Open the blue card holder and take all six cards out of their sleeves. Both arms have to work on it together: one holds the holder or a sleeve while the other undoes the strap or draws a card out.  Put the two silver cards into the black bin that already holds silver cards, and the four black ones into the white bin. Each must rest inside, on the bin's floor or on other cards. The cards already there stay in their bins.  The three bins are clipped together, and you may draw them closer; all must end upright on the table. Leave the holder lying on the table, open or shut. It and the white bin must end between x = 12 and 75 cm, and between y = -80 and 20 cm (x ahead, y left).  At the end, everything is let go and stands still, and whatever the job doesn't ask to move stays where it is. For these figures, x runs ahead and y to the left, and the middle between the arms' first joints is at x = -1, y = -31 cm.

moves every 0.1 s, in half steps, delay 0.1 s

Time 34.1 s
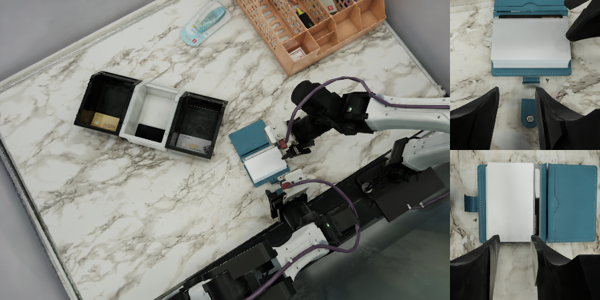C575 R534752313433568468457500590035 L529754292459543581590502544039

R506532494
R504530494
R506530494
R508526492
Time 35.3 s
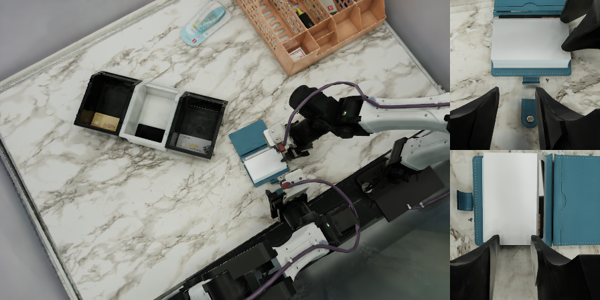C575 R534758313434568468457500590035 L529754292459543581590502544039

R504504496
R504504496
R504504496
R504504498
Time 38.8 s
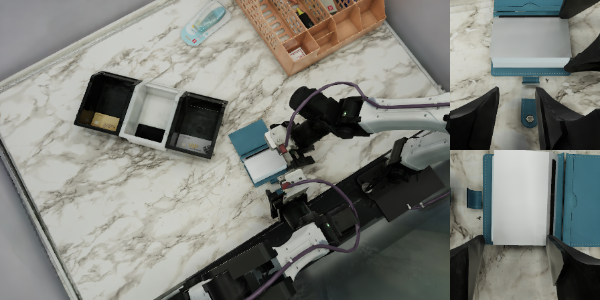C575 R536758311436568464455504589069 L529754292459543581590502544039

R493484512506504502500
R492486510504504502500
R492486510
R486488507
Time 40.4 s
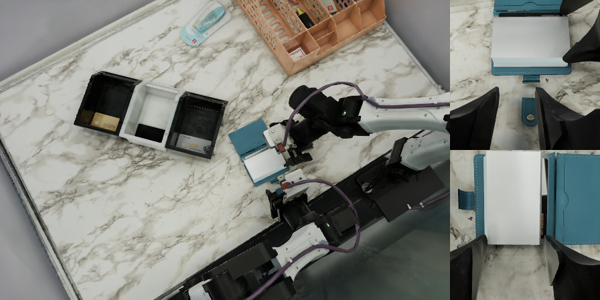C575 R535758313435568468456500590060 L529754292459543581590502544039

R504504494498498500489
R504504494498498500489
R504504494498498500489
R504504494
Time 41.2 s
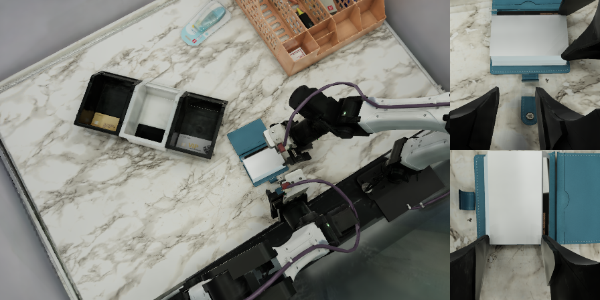C575 R534758313434568467456501590058 L529754292459543581590502544039

R502486498455498476490
R502482496449496474490
R504482496447496474490
R504482496447496474490
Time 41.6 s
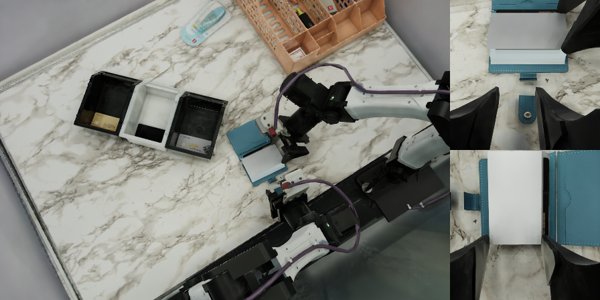C575 R533757314440566455458523588058 L529754292459543581590502544039

R506482498447494474490
R508482500449494474490 L493504518500498500500
R508482500449494474490 L486506533
R510486494463494482490 L482506545
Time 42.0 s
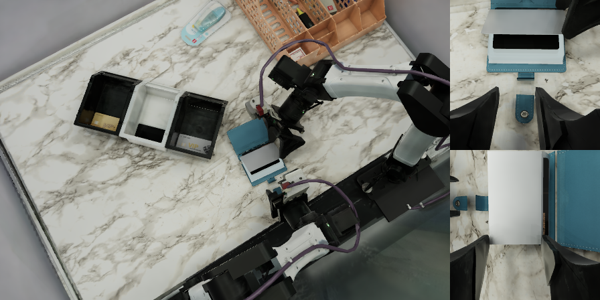C575 R532755316448559439464549579058 L529754293460543581590502544039

R512488491476494489490 L476508547
R515490487488494493490 L481510529
R513492489492494496490 L483510523
R513492489492496494490 L487508519
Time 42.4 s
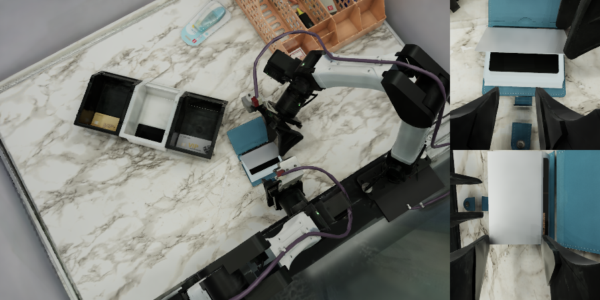C575 R531754317450555433465557574058 L527754300458542580589502546039

R511492488492496494490 L483506519
R511492488492498494490 L485506513
R510492490492498494490 L490506510
R510492490494500494490 L492504510
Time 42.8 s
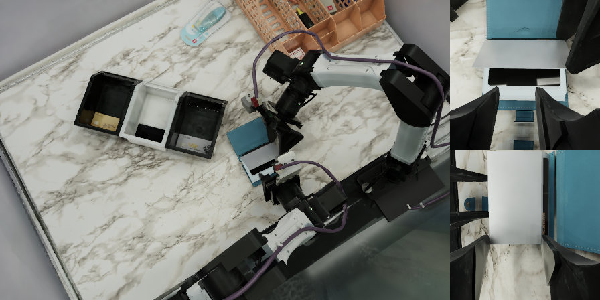C575 R532754317451555432464558573058 L525754303457541581589503546039

R506492494 L487504511
R500494498 L485506513
R496494504 L488506509
R494496504 L494504504
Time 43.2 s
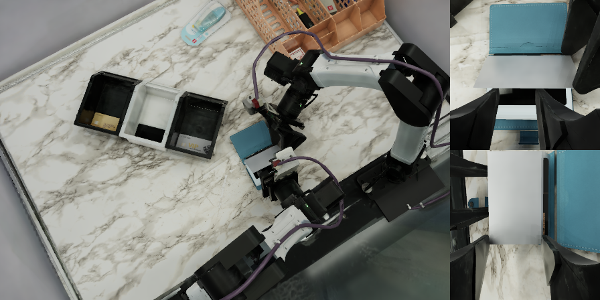C575 R534753315454554430466562571058 L524755305458542580589504545039

R494496504 L494500502
R494496504 L492500502
R494496504 L492500502
R494496504 L492500502
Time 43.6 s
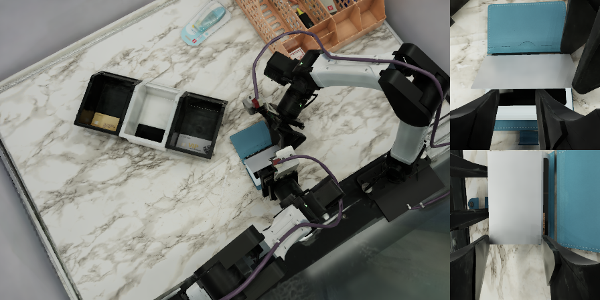C575 R534753315454554430466562571058 L524755306458542580590504544039

R494496504 L494498502
R496496504 L498494500
R496496504 L498494500
R496496504 L500496500
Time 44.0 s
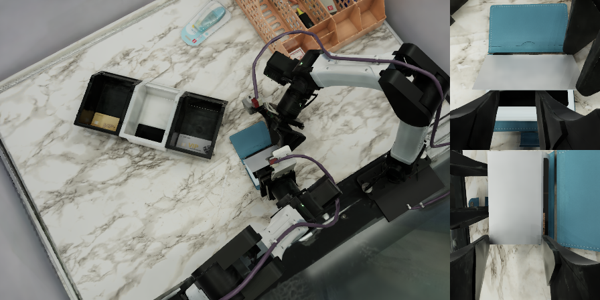C575 R533753315453554430466562571058 L523756306459543580590503544039

R498498502
hold
hold
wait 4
R500502502500500500514
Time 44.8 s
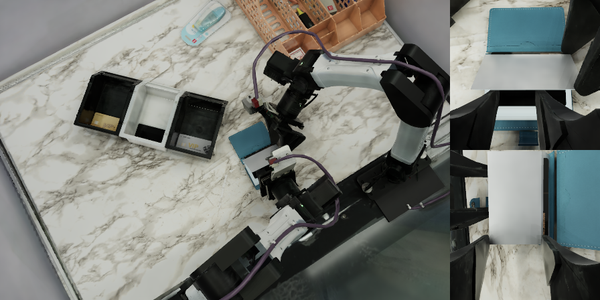C575 R533753315453554430466561571058 L523755306459543580590502544039

R500500502500500500513
R500500502500500500511
hold
hold
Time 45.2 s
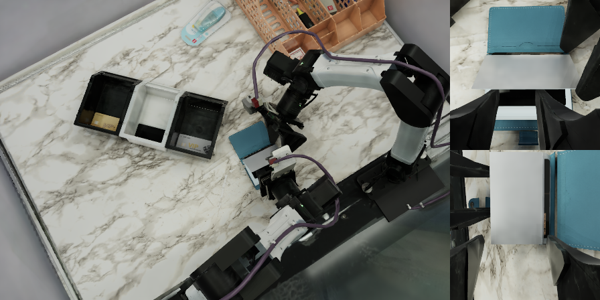C575 R533753316453554431465561571070 L523755306459543580590502544039

hold
R525490515
R549480530
R548474544506506508460
R538474554511512519460
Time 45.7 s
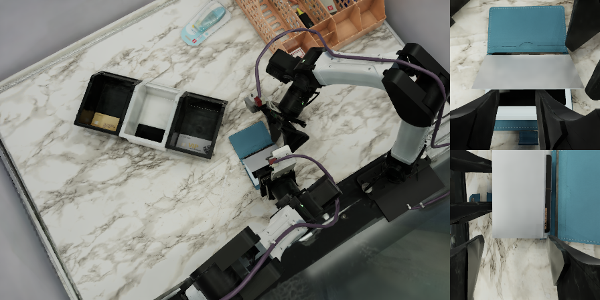C575 R535752318452554431464560572064 L523755306459543580590502544039

R518478553517516527460 L491494520500498500500
R508488548519516531468 L484486539498498500500
R500496550516518533473 L479480561494498496500
R492498554516520535489 L485478573492502494500
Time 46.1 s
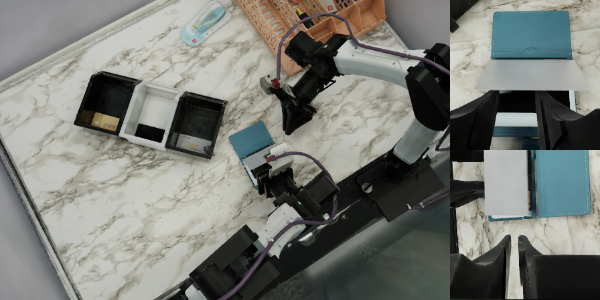C575 R538747327440554441464548580005 L520755308457543579589504546039

R492500540511514527500 L494482578487506487500
R493500520505508518500 L499492574485510485500
R496502506500504510500 L499510572479510483500
R502506496496502504500 L497526568475512483500
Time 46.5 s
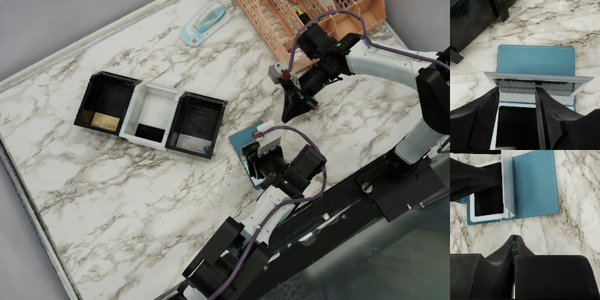C575 R536746333430550450464536586000 L514752319455548575587503550039

R506508492494502502500 L512526541469516479540
R506508490492502502500 L524518511463520474540
R486514505484512497500 L535508488459522470538
R467516520482520495500 L537504478459522470511
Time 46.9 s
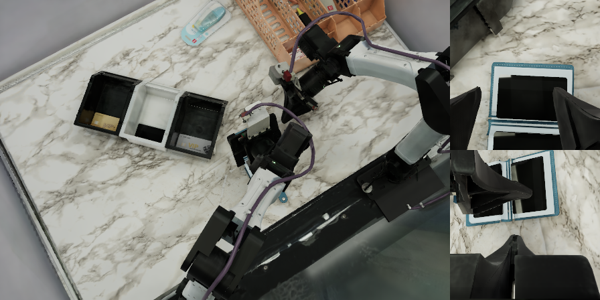C575 R536747333429549449463536586000 L512754325461560570588502548078

R461516526482520495500 L529500477467518474507
R459524526480520493500 L525500477471516477500
R461524522480518493500 L525494481477514479500
R463520522484518493500 L527488489481514479500
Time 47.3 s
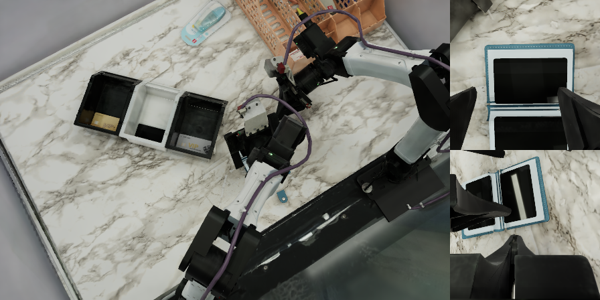C575 R532748336425546453472542586000 L514757322470574560590501543087

R465516520486516495500 L524484493485512481500
R467514516490512496500 L524484495487512481500
R471516513490510496500 L522484497489510483500
R478516507494506496500 L522488495487510481500
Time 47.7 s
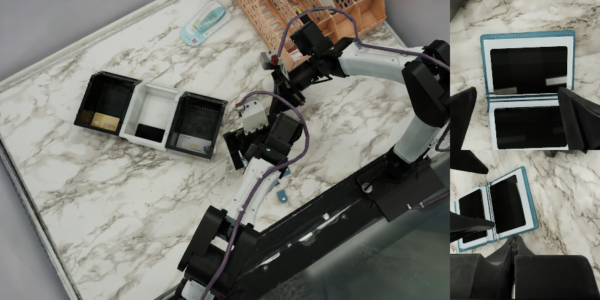C575 R529749339422545456480548585000 L515757320476580555591500540087

R484514503 L524492493483512479500
R488512501 L525496489479512477500
R490514500 L522496491481512479500
R492514498 L522496493487510483500
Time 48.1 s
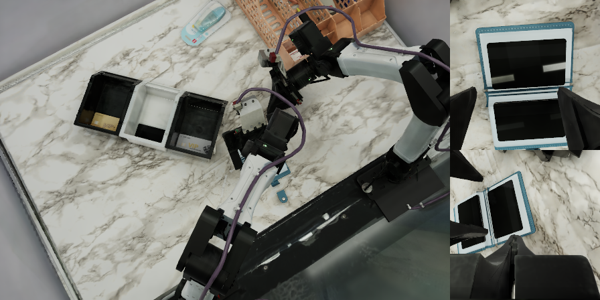C575 R527749340421544458482549585000 L516757319482585550592497539087

R492516498 L520498495491508488500
R492514500 L518498497494508490500
R494510502 L518496501496508492500
R496504506 L516496503496506492500
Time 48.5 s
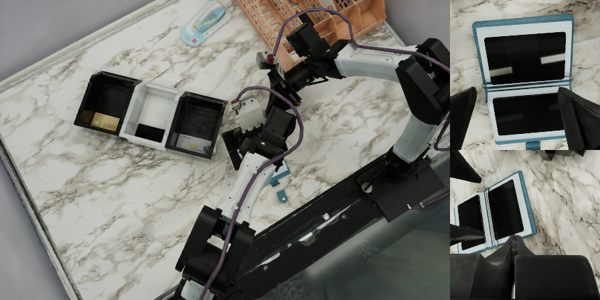C575 R527750338422544456481551584000 L517757318486587547592495538087

R496498508 L514494503498504494500
R498498508 L510496504
R498498508
R498498504 L500504498
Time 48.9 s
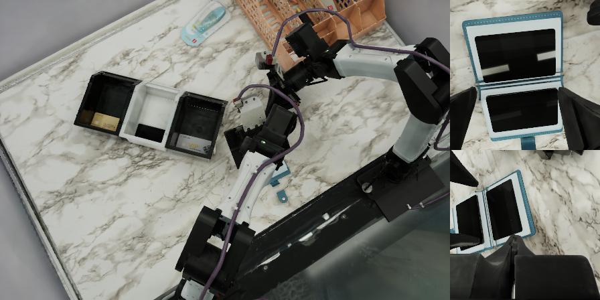C575 R526751339422545457482551584000 L519756319489588547593492536087

R500500502 L498504500
L498504500
L498504500
L498504500
L498504500
hold
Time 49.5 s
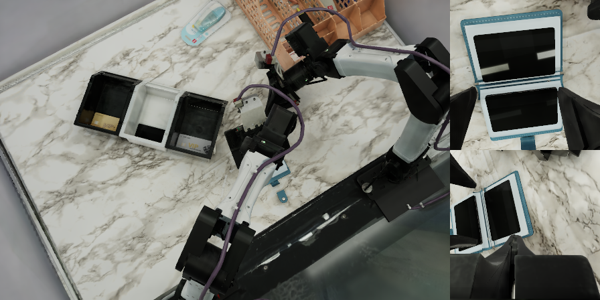C575 R526751339422545457482550585000 L519756318490588546593492536087

hold
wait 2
R483510483496498504500
R467518470496498508500
R468520466494500508500
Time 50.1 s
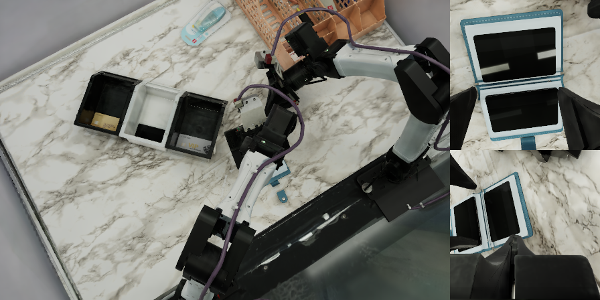C575 R525751339421544457481549585000 L519757318490588546593492536087

R474532465492500506500
R479532477492504504500
R483528485494504504500
R489530487494502502500
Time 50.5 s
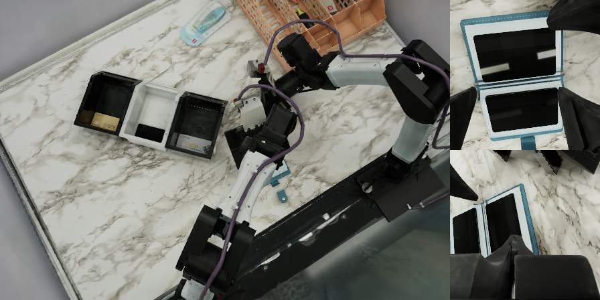C575 R520754334420541456479550584000 L519757318490588546593492536087

R494528492
R498530494
R502524492
R502524490
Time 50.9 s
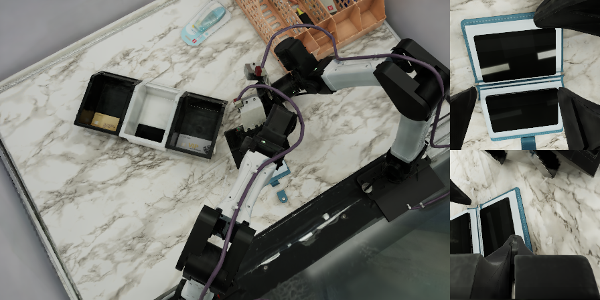C575 R518757334419540456479550584000 L519757318489588546593493536087

R502526490
R505530488
R507532488
R507524488
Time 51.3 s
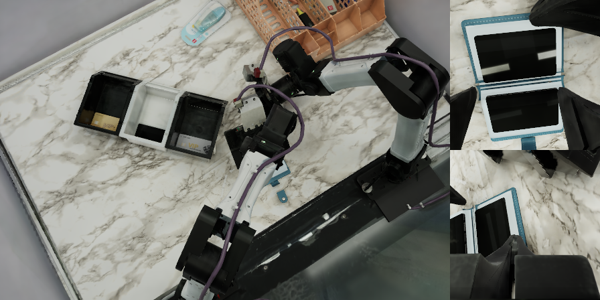C575 R517759334419539456478550584000 L519757318489588546593493536087

R506518490
R509516488
R509516488496502496500
R511516488494502496500
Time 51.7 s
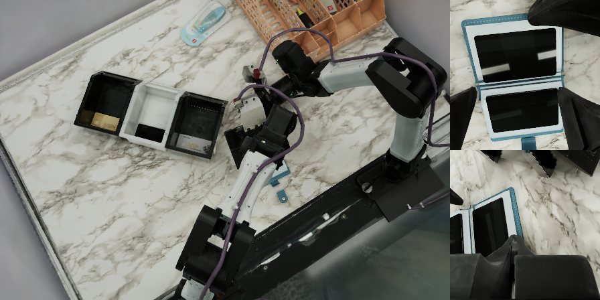C575 R517760334419539456478549584000 L519757318489588546593493536087

R510514490494500496500
R510514490494500494500
R510514490494500494500
R510514490494500494500
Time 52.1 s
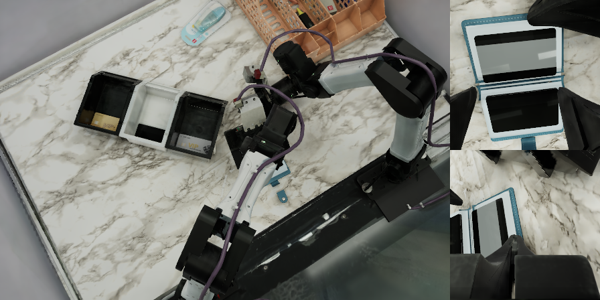C575 R517760334418538457478549584000 L519757318489588546593493536087

R510514490494500494500
R510512490494500494500
R510514490494500494500
R510512490494500494500
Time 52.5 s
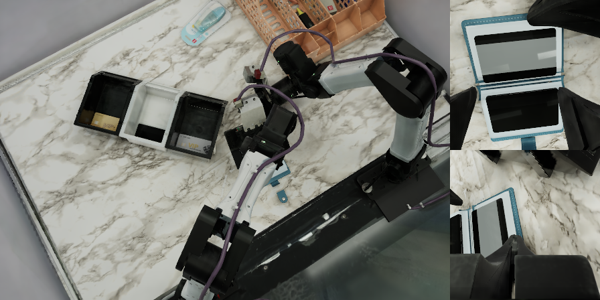C575 R517760334418538457478549584000 L519757318489588546593493536087

R510512490494500494500
R510512490494500494500
R510512490494500494500
R510514490494498494500 L500506500502500500500
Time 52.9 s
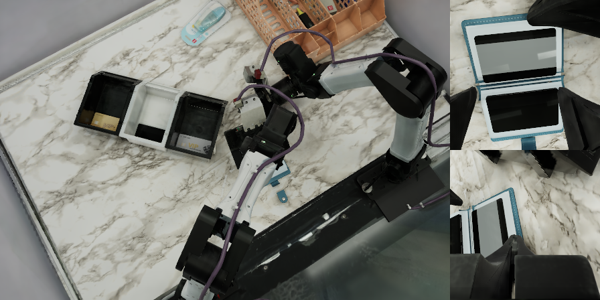C575 R517760334418538457478549584000 L519757318489588546593493536087

R510516490494498494500 L502512500506498502500
R510516490496498494500 L502512500
R510516490494500494500 L502516498506498502500
R510516490494500492500 L506516500508498502500
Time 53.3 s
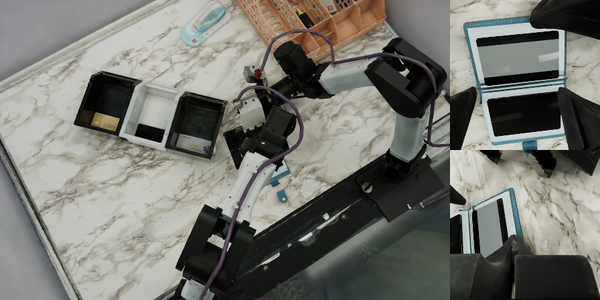C575 R517760334418537457478549584000 L518758319488587548593493536087

R510516490496500492500 L506516500506498500500
R510516490496500492500 L506512498
R510516490496500492500 L510506498
R510516490496500492500 L510506496
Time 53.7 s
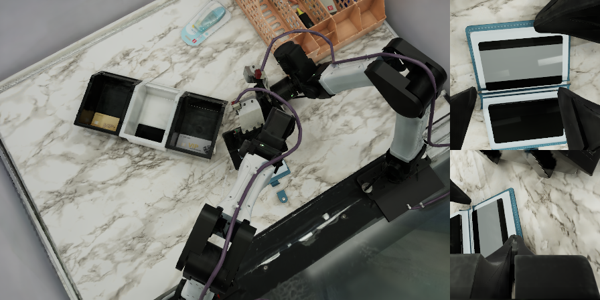C575 R517760334418537457478549584000 L517759319487586549593493537087

R510516490496500492500 L508506494
R510516490496500492500 L508506494
R510516490496500492500 L508506494
R510516490496500492500 L508504496
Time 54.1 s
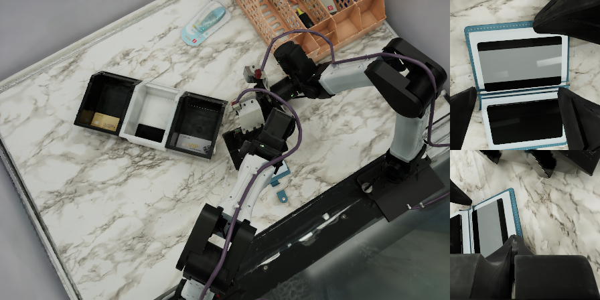C575 R517760334418537457478549584000 L518759319487586550592492538087

R510516490496500492500 L504502496
R510516490496500492500
R510516490496500492500
R510516490496500492500
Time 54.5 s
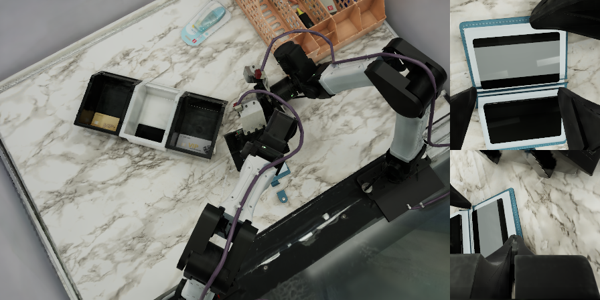C575 R517760334418537457478549584000 L518760319487586550593492537087

R510516490496500492500
R510516490496500492500
R510516490496500492500 L502500502
R510516490496500492500 L504502502
R508516492496500492500 L504506502
R508516492496500494500 L504508502
R508516492496500494500 L504510502
R508514492496500494500 L502510502
R510516490496500492500 L502508502
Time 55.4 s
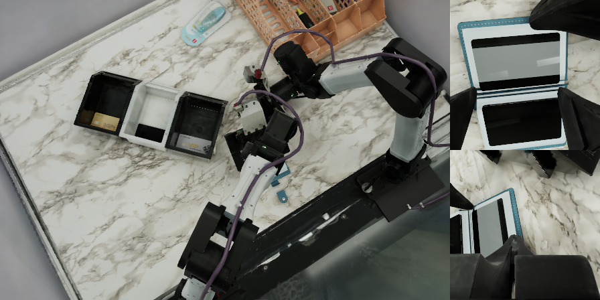C575 R517760334418537457478549584000 L519761319487586550592492537087

R510516490496500492500 L502506502
R510516492496500492500 L502504500
R508514492496500494500 L502504500
R508514492496500494500 L502504500
R508514492496500494500 L502504500
R508514492496500494500 L500504500
R508514492496500494500 L500504500
R508514492496500494500 L500504500
R508514492496500494500 L500504500
R508514492496500494500 L500504500
R508514492496500494500 L500504500
R508514492496500494500 L502504500
R508514492496500494500 L504502502
R508514492496500494500 L506502504
R508514492496500494500 L508502506
R508514492496500494500 L510502510
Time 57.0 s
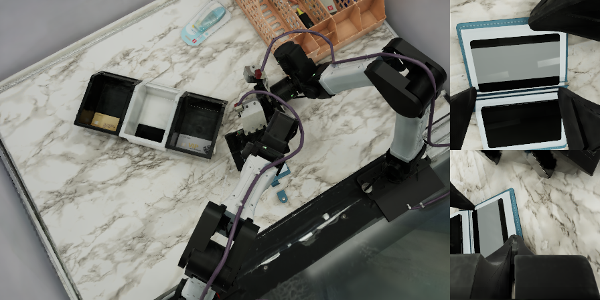C575 R517760334418537457478549584000 L519761319486585550593493537087

R508514492496500494500 L510500510
R508514492496500494500 L510502508
R508514492496500494500 L508502504
R508514492496500492500 L506500502
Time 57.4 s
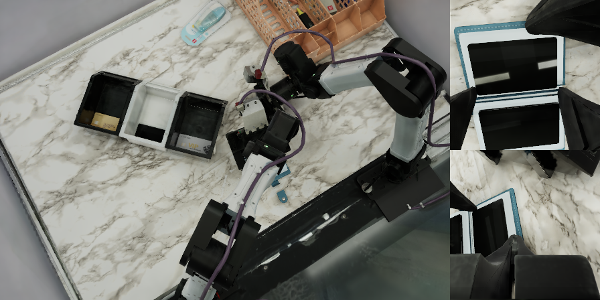C575 R517760334418537457477549584000 L519761320486585551593493537087

R508516492496500492500 L506500502
R508516492496500492500 L508500502
R508514492496500492500 L506500502
R508514492496500492500 L506500502
R508516492496500492500 L508500502
R508514492496500492500 L508500502
R508514492496500492500 L506500502
R508514492496500492500 L506500502
R508514492496500492500 L508500502
R508514492496500492500 L506500502
R508514492496500492500 L506500502
R508514492496500492500 L506500502498498498500
R508514492496500492500 L504500504498494498500
R508514492496500492500 L504500504498490498500
R508514492496500492500 L502500506498488498500
R508514492496500492500 L502502504496490502500
R508514492496500492500 L504506504494492506500
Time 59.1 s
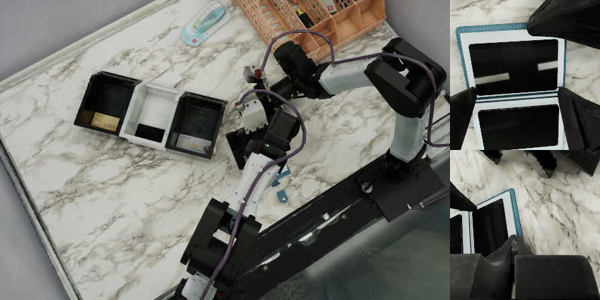C575 R517760334418537456477549584000 L519761320484585550592494540087

R508514492496500492500 L504508502492494510500
R508514492496500492500 L504508502491496514500
R508514494496500492500 L502506500494496508500
R508514494496500492500 L502506500496498504500
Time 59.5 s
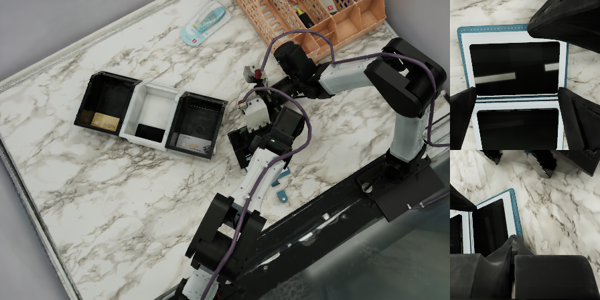C575 R517760334418537456477549584000 L519762321478585547591500541087

R508514492496500492500 L502506500
R508514492496500492500 L502506500
R508514492496500492500 L502506500
R508514492496500492500 L502506500
R508514492496500492500 L502506500
R508514492496500492500 L502506500
R508514492496500492500 L502506500
R508514492496500492500 L502506500
R508514492496500492500 L502506500
R508514492496500492500 L502506500
R508514492496500492500 L502506500
R508514492496500492500 L502506500
R508514492496500492500 L502506500
R508514492496500492500 L502506500498498502493
R508514492496500492500 L502506500498498502493
R508514492496500492500 L502506500498498502494
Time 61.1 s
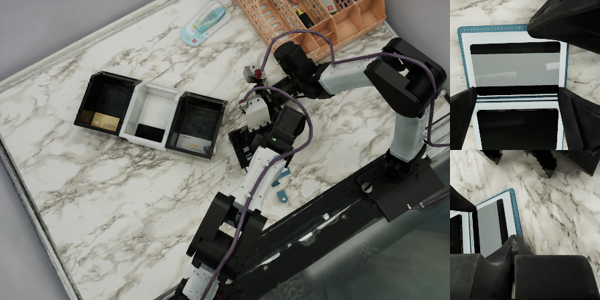C575 R517760334418537456477549584000 L519762321478585547591501542085

R508514492496500492500 L502506500
R508514492496500492500 L502506500
R508514492496500492500 L502506500
R508514492496500492500 L502506500498498502506
R508514492496500492500 L502506500
R508514492496500492500 L502506500
R508514492496500492500 L502506500
R508514492496500492500 L502506500
R508514492496500492500 L502506500
R508514492496500492500 L502506500
R508514492496500492500 L502506500
R508514492496500492500 L502506500
R508514492496500492500 L502506500
R508514492496500492500 L502506500
R508514492496500492500 L502506500
R508514492496500492500 L502506500
R508514492496500492500 L502506500
R508514492496500492500 L500506500
R508514492496500492500 L500502500496498502504
R508514492496500492500 L502500500
R508514492496500492500 L502496500494498500500
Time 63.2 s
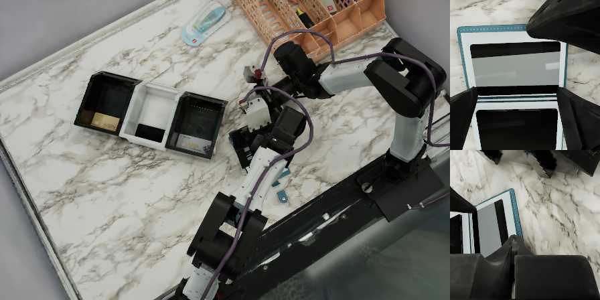C575 R517760334418537456477549584000 L519762321477585547591501542084

R508514492496500492500 L502494500490498498500
R508514494496500492500 L502492500488500495500
R508514494496500492500 L502488500486500495500
R508514494496500492500 L506486498486502491500
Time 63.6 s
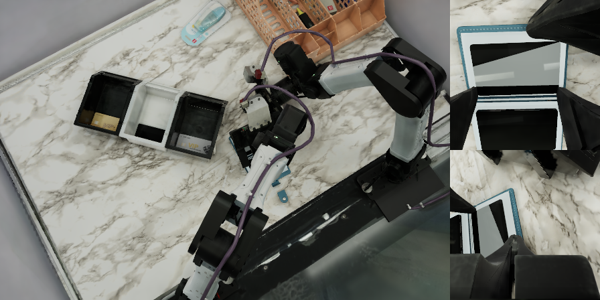C575 R517760334418537456477549584000 L519762321477586545591502542084

R508514494496500492500 L504484498484502491500
R508514494496500492500 L506482496484502491500
R508514494496500492500 L506478496484502491500
R508514494496500492500 L504478496488502491500
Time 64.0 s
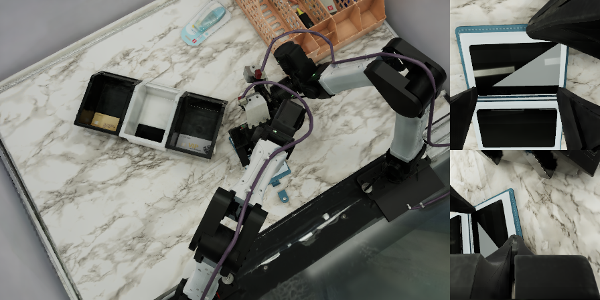C575 R517760334418537456477549584000 L519762321478589540590502543084

R508514494496500492500 L504478496492502494500
R508514494496500492500 L504478496494502494500
R508514494496500492500 L504478496494504496500
R508514494496500492500 L504478496494504496500
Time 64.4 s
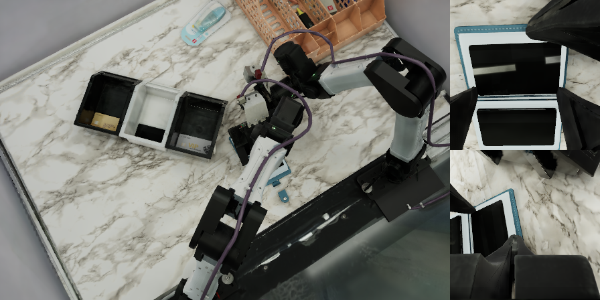C575 R517760334418537456477549584000 L519762321480590538590502543084

R508514494496500492500 L504478496494504496500
R508514494496500492500 L502480498
R508514494498502492500 L502482498
R508516496498502492500 L500484502
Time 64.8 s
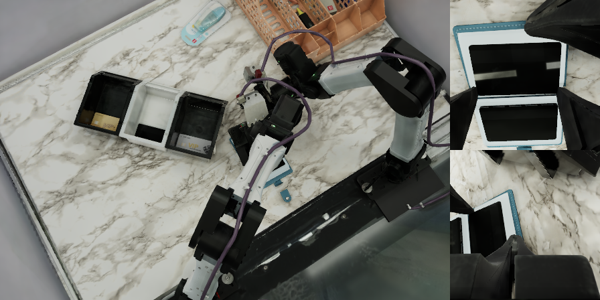C575 R517760334418536455476550583000 L520761320482592535590501543084

R508514498498502492500 L498486506
R508514496498502492500 L498488508
R508514496498502492500 L498488508506498502500
R508514496498502492500 L498488508506498502500
